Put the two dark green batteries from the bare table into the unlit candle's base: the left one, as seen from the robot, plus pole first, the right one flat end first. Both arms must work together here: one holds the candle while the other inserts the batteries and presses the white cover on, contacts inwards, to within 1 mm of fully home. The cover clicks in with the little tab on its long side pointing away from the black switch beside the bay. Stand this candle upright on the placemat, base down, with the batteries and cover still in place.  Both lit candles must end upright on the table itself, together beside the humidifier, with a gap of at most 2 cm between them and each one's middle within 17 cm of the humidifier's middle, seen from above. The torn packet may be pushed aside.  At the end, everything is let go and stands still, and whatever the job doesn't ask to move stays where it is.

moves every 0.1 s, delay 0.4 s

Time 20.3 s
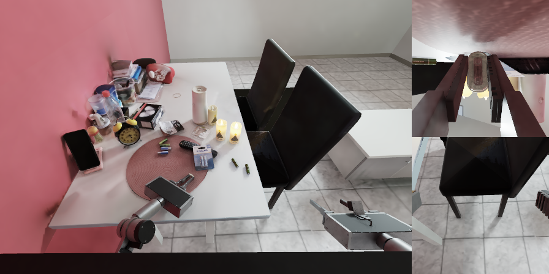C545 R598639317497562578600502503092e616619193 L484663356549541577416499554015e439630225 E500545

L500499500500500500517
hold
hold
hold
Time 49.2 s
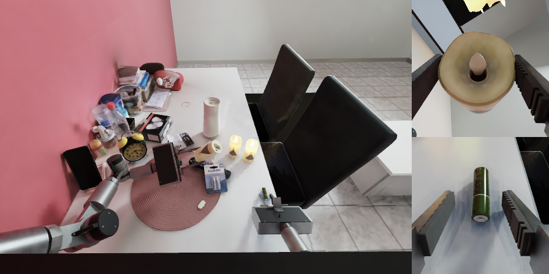C545 R558667335499554584600500501038e576627201 L496638364596486522474453585052e424617285 E500545

R500493502500500500488
R500485504500500500488
R496477508502495492488
R492470511505489484490
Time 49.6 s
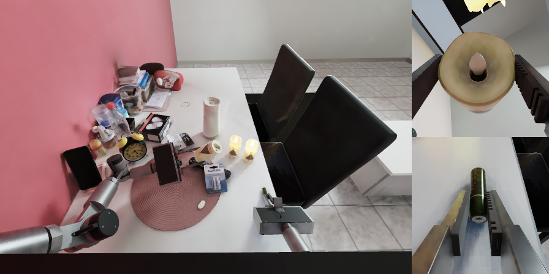C545 R559667335499553585600500501013e578627201 L496638364596486522474453585052e424617285 E500545

R488469511507484476490
R486470511507481471490
R486469511508480470490
R486469512509480470490
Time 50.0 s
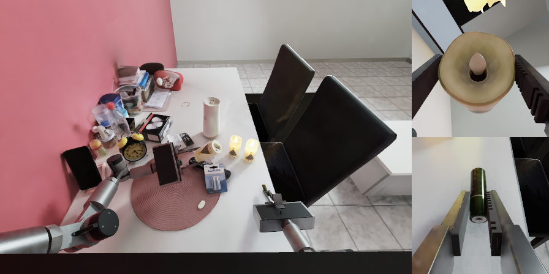C545 R558660337498552585599492507013e579628203 L496638364596486522474453585052e424617285 E500545

R485469512509480470490
R485468512508481470490
R481465511504479471490
R476462512500476473490
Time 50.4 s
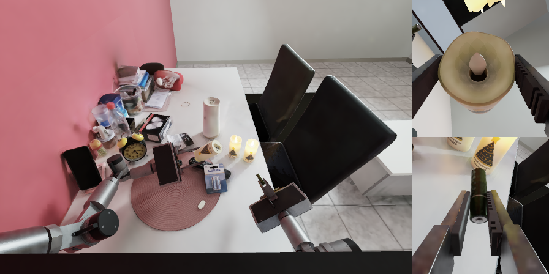C545 R551647342494544590581450530013e587633212 L496638364596486522474453585052e424617285 E500545

R472457513498475474490
R470453513496475474490
R468452512495475474490
R468451512495475475490
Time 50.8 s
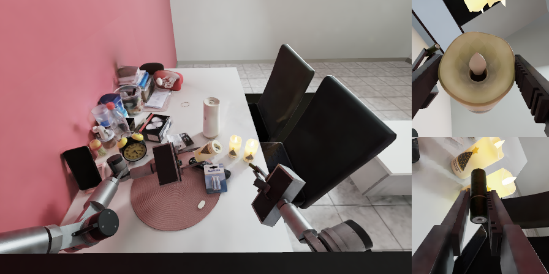C545 R543634346484542589539419545013e596636231 L496638364596486522474453585052e424617285 E500545

R469459511496475476490
R471466510496476476490
R475486509498484483490
R478501508501490490490
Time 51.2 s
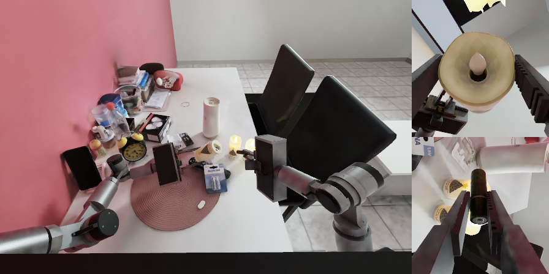C545 R531616351472557577484418555013e590629270 L496638364596486522474453585052e424617285 E500545

R484511504501493493490
R488510503501495495490
R494506502500497497490
Re495502497
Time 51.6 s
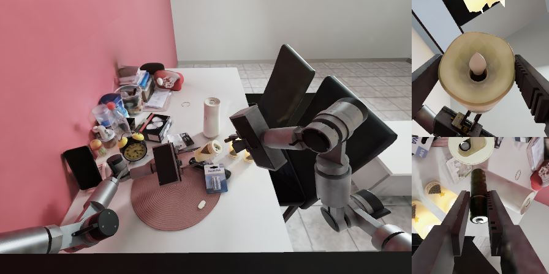C545 R520607355470569566447430548013e581612294 L496638364596486522474453585052e424617285 E500545

Re495502496
hold
hold
hold
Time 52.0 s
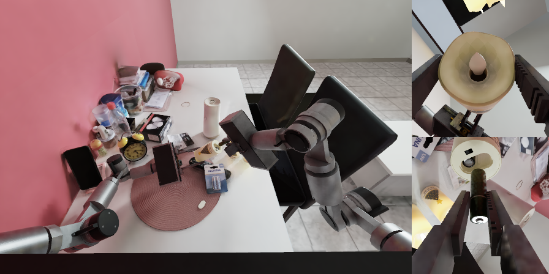C545 R516611356470570564439434544013e580611294 L496638364596486522474453585052e424617285 E500545

R498501500
R496503500
R495504500
R494504500
R497502500e494503495
Re495503495
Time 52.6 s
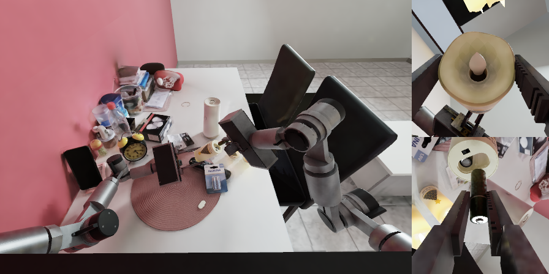C545 R515611356470570564439434544013e578612293 L496638364596486522474453585052e424617285 E500545

hold
hold
hold
R499500501
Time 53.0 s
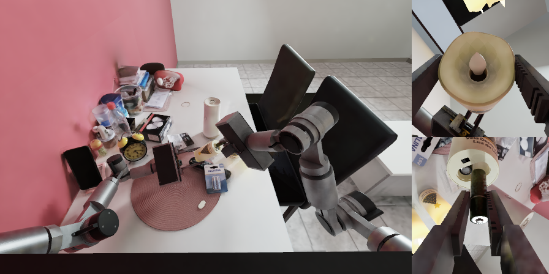C545 R513612356470570564439434544013e577613292 L496638364596486522474453585052e424617285 E500545

hold
R498501501
R497503502
R495505502
R494506502e494505493
R493507502e494505492
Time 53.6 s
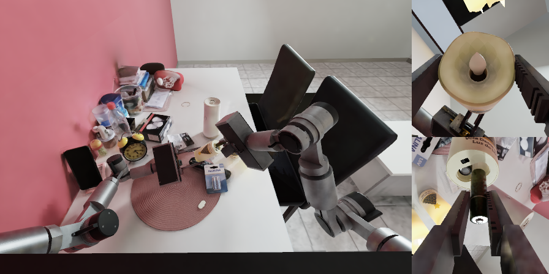C545 R513612356470570564439434544013e576613292 L496638364596486522474453585052e424617285 E500545

R492509502
R494507502
R495506502
R497503501
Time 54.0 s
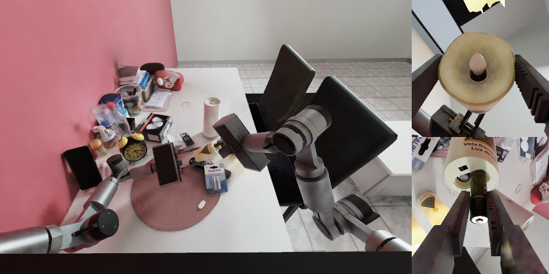C545 R511615357470570564439434544013e575614290 L496638364596486522474453585052e424617285 E500545

hold
hold
hold
R500500500500500500526
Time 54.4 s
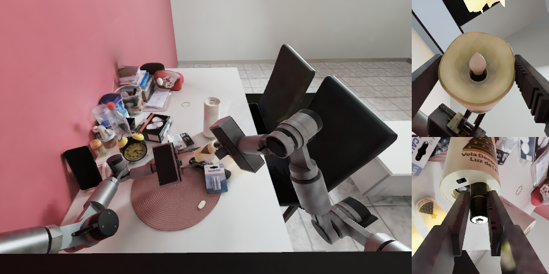C545 R509617358470570564439434544013e574615289 L496638364596486522474453585052e424617285 E500545

R500499500500500500526
R500499500500500500519
R500500500500500500506
hold
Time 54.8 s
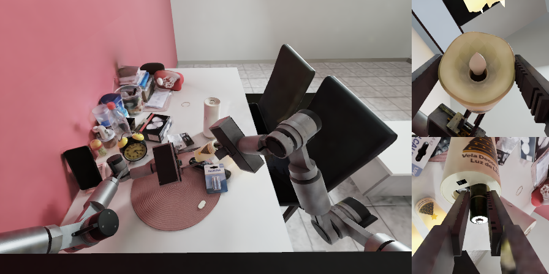C545 R509617358470570564439434544016e574615289 L496639364596486522474453585052e424617285 E500545

hold
hold
R506492497
R511484493
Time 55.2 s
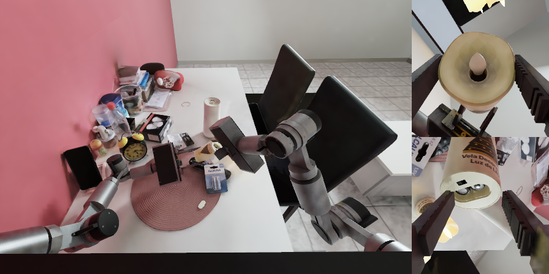C545 R509617358470570564439434544038e574615289 L496639365596486522474453584052e424617285 E500545

R512485487498499498500
R512491482496499496500
R502515475490497491500
R492537470484494486500
R486547467481493484500
R485548467481494483500e471494493
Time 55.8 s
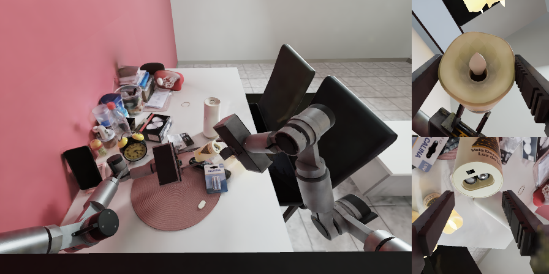C545 R513614354471573562438436546038e573613290 L496639365596486522474453584052e424617285 E500545

R482549471481496487500e471496489
R478550474481497491500
R476551477481498493500
R474551479481499494500
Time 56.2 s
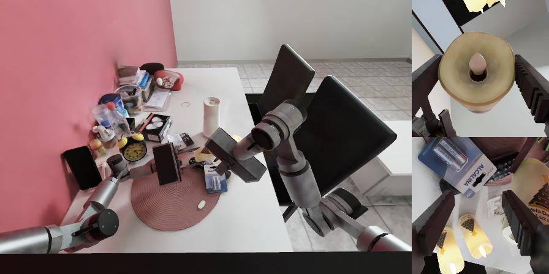C545 R510629341484590541424462552038e567610291 L496639365596486522474453584052e424617285 E500545

R479540484485499496500
R484529488489499497500
R491515494495500498500
R497503498
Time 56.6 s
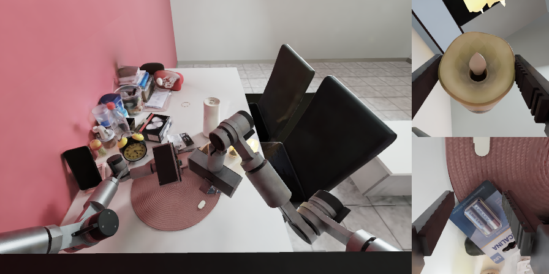C545 R501651331496599514418489557038e556608287 L496639364596486522474453584052e424617285 E500545

hold
hold
hold
R498506500499501500500
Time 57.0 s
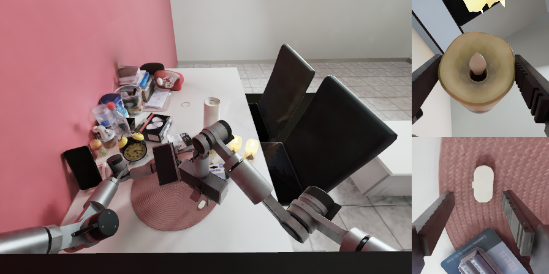C545 R496662327500600500418500557038e550603287 L496639364596486522474453584052e424617285 E500545

R496512499499502500500
R497510498
R498507499
R499507500
R500506500
R500503500
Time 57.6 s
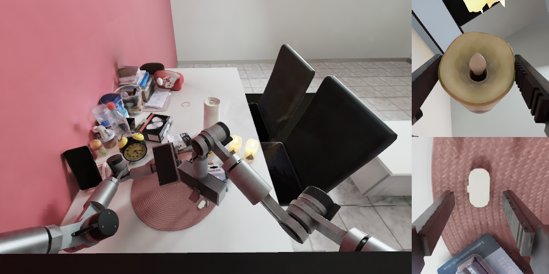C545 R495664327500600500419500558038e549603286 L496639364596486522474453584052e424617285 E500545

hold
hold
hold
hold
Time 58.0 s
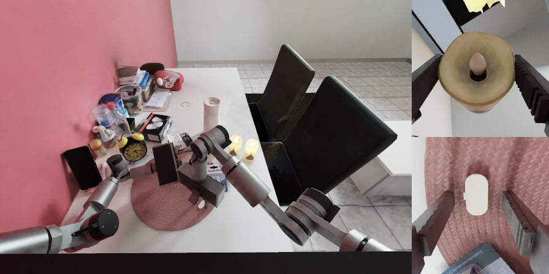C545 R494667327500600500419500558038e549604286 L496639364596486522474453584052e424617285 E500545

R500501500
R500502500
hold
hold
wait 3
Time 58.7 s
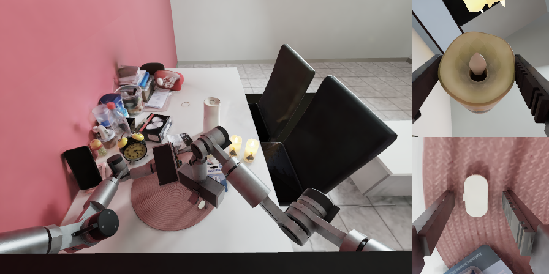C545 R494667327500600500419500558038e549604285 L496639364596486522474453584052e424617285 E500545

R500501500
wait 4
R500500500500500501475
R500500500500500500475
R500500500500500500484
R500499500500500500494
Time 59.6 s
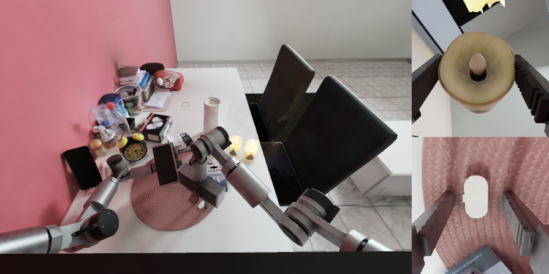C545 R494668327500600500419500558038e549604285 L496639364596486522474453584052e424617285 E500545

hold
hold
hold
R500493500500500500507
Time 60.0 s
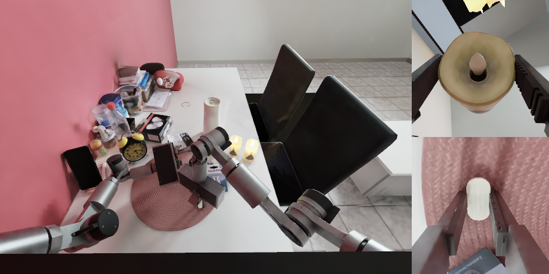C545 R494668326500600500419500558017e549604285 L496639364596486522474453584052e424617285 E500545

R500487500
R501479501499510500500
R503473502497520500500
R504470504496532500500
R506470505495542499500
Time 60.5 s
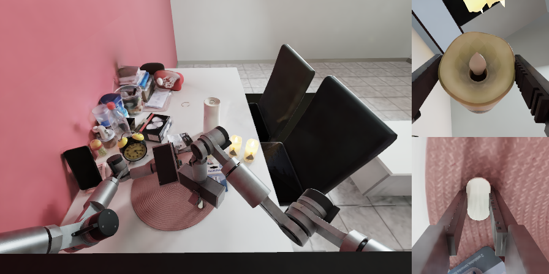C545 R495667326500600500419500558017e549604285 L496639364596486522474453584052e424617285 E500545

R506471506494545499500
R506471506495545499500
R506471506495544499500
R506472507494544500500
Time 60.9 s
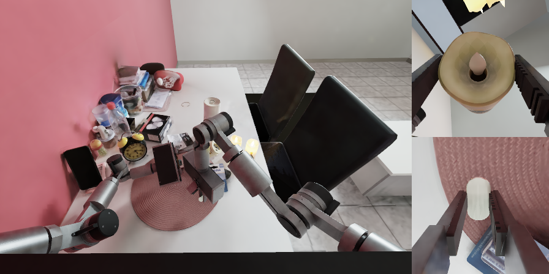C545 R496657327499600496440503580017e548600288 L496639364596486522474453584052e424617285 E500545

R508474509494545500500
R509477511493545500500
R510480514491544500500
R511482516490543501500
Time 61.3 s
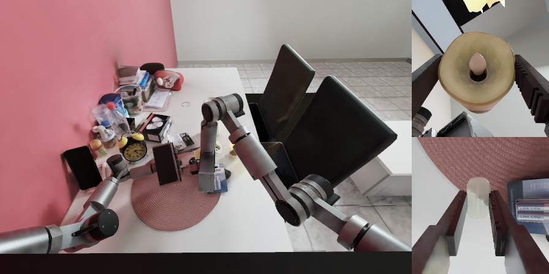C545 R499644330495599488513512598017e547593292 L496639364596486522474453584052e424617285 E500545

R512485518490544502500
R512487519490544502500
R512487519490544502500
R512487518490544502500
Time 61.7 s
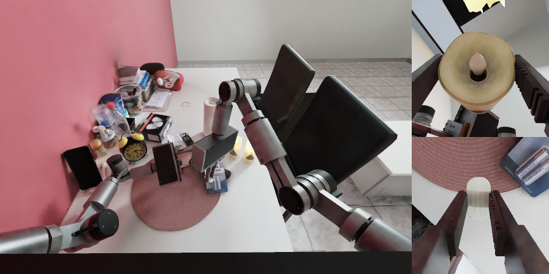C545 R503634335485597483571523566017e549589296 L496639364596486522474453584052e424617285 E500545

R512486517490542503500
R511486516489541504500
R510486514489538507500
R509486512489534509500
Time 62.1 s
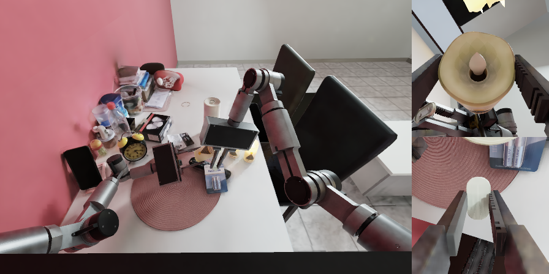C545 R508628343470594484595531503017e552587298 L496639364596486522474453584052e424617285 E500545

R509485511489533509500
R508484511489534510500
R508485510489534510500
R507485509489533510500
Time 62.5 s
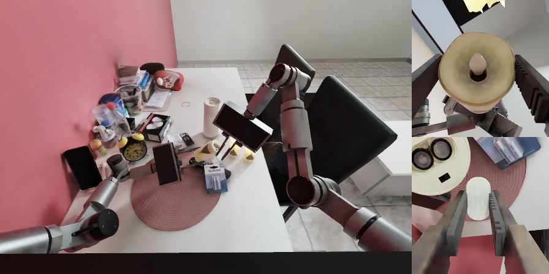C545 R512623348457590490580533450017e554589298 L496638365596486523474454585052e424617285 E500545

R504489509490533509500
R501493509490532509500
R493504507490523507500e494511487
R487512505491515505500e499512490
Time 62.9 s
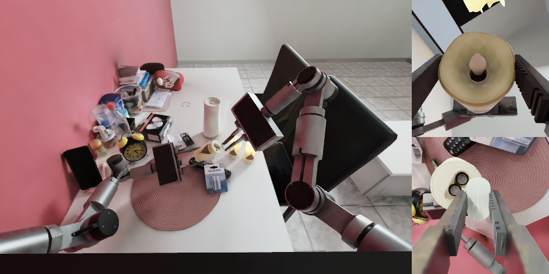C545 R516616354441581504532529410017e552592295 L496639365596486523474453584052e424617285 E500545

R488514504493511504500
R489512503495509503500
R494507501497504502500
R498502500e503503500
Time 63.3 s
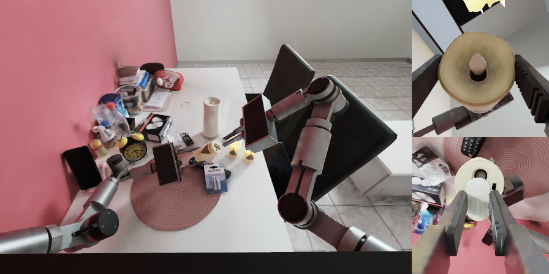C545 R515615357436575518491515402017e548595290 L496639365596486523474453584052e424617285 E500545

hold
hold
hold
hold
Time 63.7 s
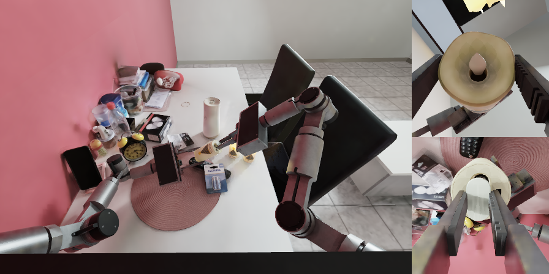C545 R511619358435574519481509402017e546597287 L496639365596486523474453584052e424617285 E500545

R499502499502499499500
R498504498503497499500
R499503499
hold
hold
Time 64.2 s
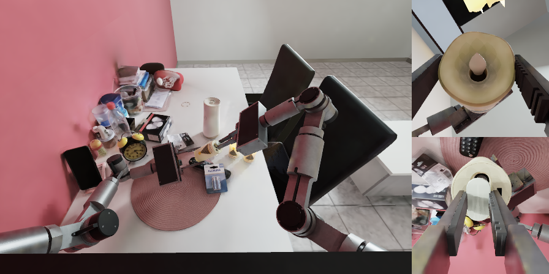C545 R511619358435574519481509402017e547598287 L496639365596486522474453584052e424617285 E500545

hold
R499501500
R498502500
R498501500
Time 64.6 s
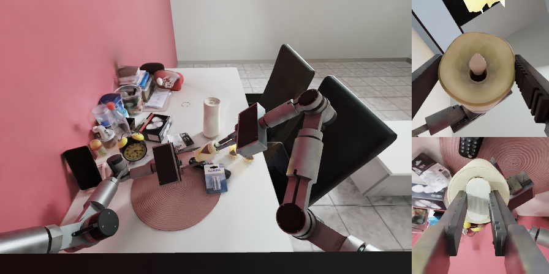C545 R511620358435574519483511402017e547599286 L496639365596486522474453584052e424617285 E500545

R498501501
R498502501e507506501
R498502500e509508501
R500502500
R499502501
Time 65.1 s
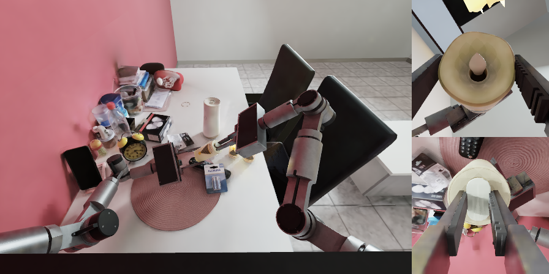C545 R510620358435574520483511402017e547599286 L496639365596486523474453584052e424617285 E500545

R498502501
R498502500
R500500500
R500500500
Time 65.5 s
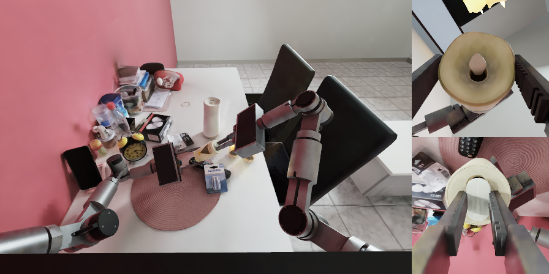C545 R509621359435573520483511402017e549601286 L496639365596487523474453584052e424617285 E500545

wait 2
R500502500
R499503501
R499502501
R499502500
R500500500
R500500500
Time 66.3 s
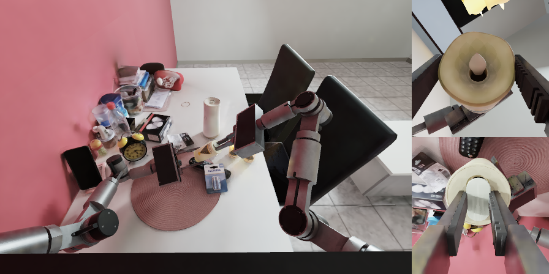C545 R509622359435573520483511402017e549601286 L495639365596487523473454584052e424617285 E500545

R500500500
R501499499
R501499499
hold
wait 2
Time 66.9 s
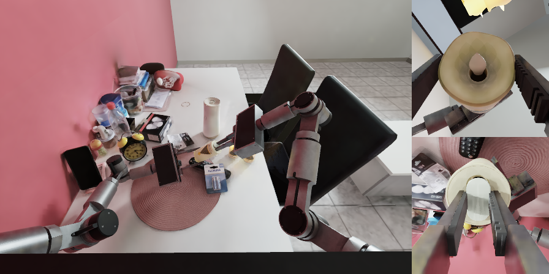C545 R509622359435573520483511402017e549601286 L495640365596487523473454585052e424617285 E500545

R501499500
R503497499
R503497499
R502497499
R501498500
Re505503502
Re505503501
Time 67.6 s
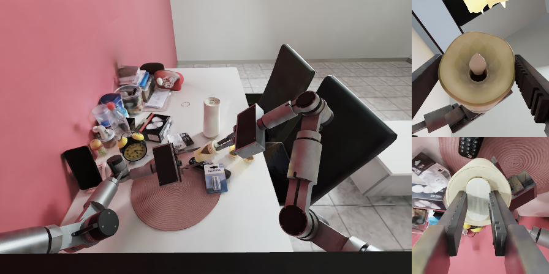C545 R510621358435573520483511402017e549601286 L496639364596486523474454585052e424617285 E500545

hold
hold
hold
R500501500
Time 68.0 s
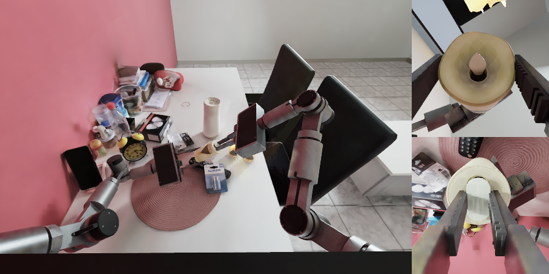C545 R510620358435574520483511402017e550601287 L496639364596486523474454585052e424617285 E500545

R500502500
hold
hold
hold
hold
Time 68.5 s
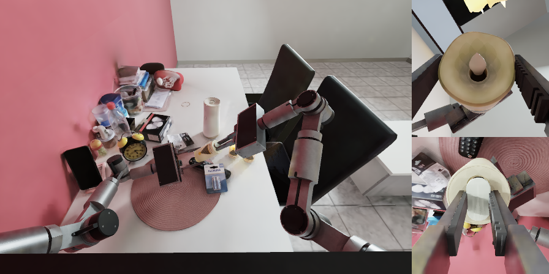C545 R510621358435574520483511402017e550602287 L496639364596486523474454585052e424617285 E500545

R500501500
R499502501
R498502501
R498502501
R498502501
R500500500
R500500500
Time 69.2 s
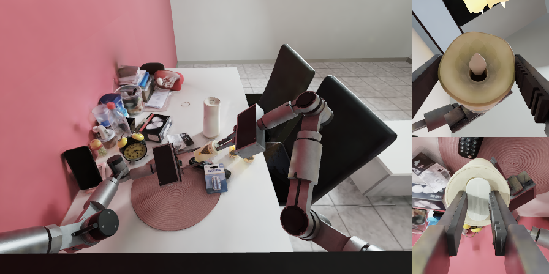C545 R510621358435573520483511402017e550602287 L496639365596486523474454585052e424617285 E500545

hold
hold
R503497499
R505494499
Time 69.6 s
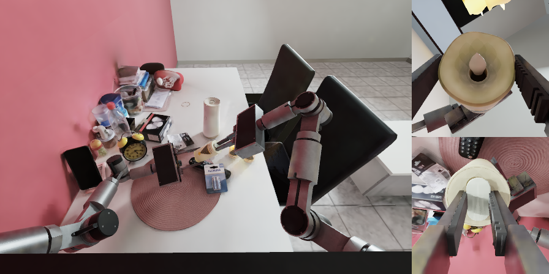C545 R510622359435573520483511402017e551602287 L496639365596487523473454585052e424617285 E500545

R516484495499492497500
R527475491499485494500
R528478490505476491500
R524484488509467489500
R508501488518465489500
R493515490526464490500
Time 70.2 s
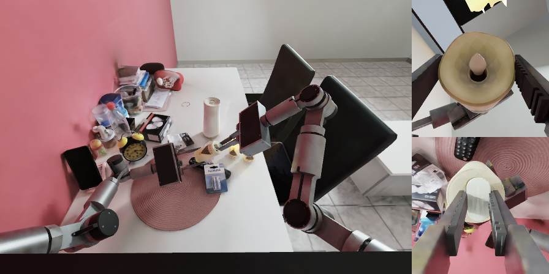C545 R514618356436576513492511401017e554599291 L496639364597486522474454585052e424617285 E500545

R487522487527463491500
R487522487526464491500
R488523487526464491500
R488522487527463491500
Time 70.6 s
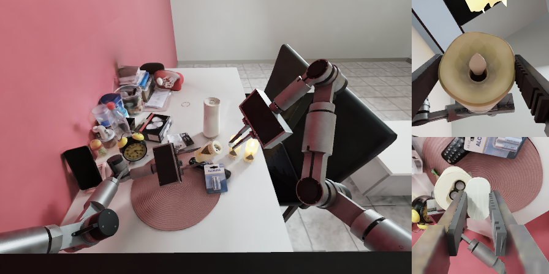C545 R521615352446584502541529413017e561595299 L496639364597486522474454585052e424617285 E500545

R490523486521461489500
R492524485514459486500
R494523485513458484500
R495522485513459484500
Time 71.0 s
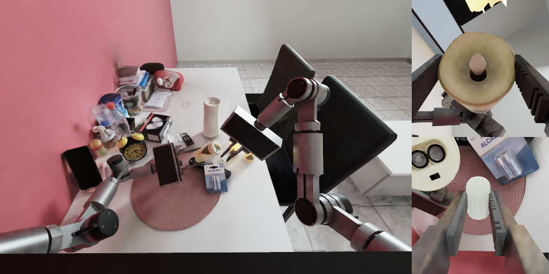C545 R515624347455589510582546466017e562604293 L496639364597486522474454585052e424617285 E500545

R495522485513459484500
R494522485513458484500
R493521486513458484500
R493520488513458484500
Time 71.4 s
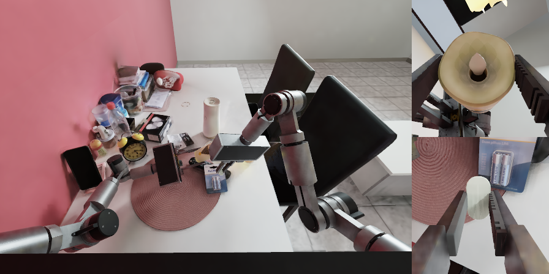C545 R512634340469595508590527533017e565607292 L496639364597486522474454585052e424617285 E500545

R491519489508460489500e497504496
R490519490503462492500e496502496
R488518491500463494500
R487516492498463494500
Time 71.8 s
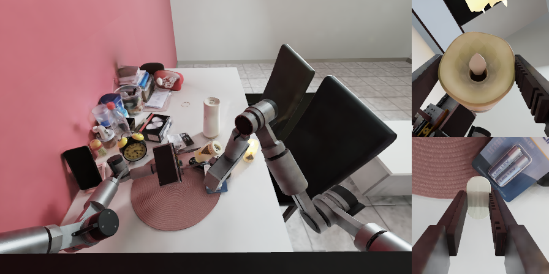C545 R509644334486598512555497584017e566608292 L496639364597486522474454585052e424617285 E500545

R486515494497463495500
R485515495497463495500
R486514496498463495500e483489500
R486513495498463495500e479490497
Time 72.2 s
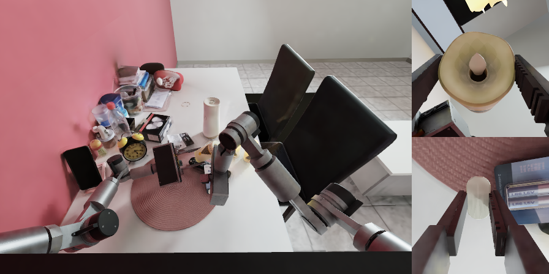C545 R505652330491599511498489599017e565608292 L496639364597486522474454585052e424617285 E500545

R487513495498466495500
R489512497498468495500
R493511498499483497500
R495510498500497500500
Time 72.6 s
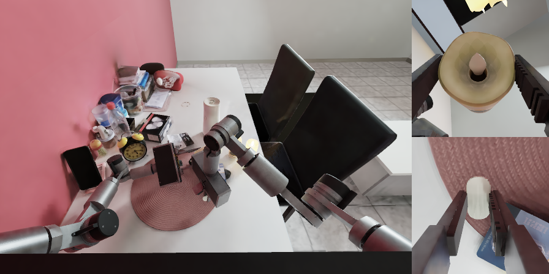C545 R499659328496600503443495582017e560603294 L496639364597486522474454585052e424617285 E500545

R497510499e494507490
R499509499e494506490
R499508498
R500506499
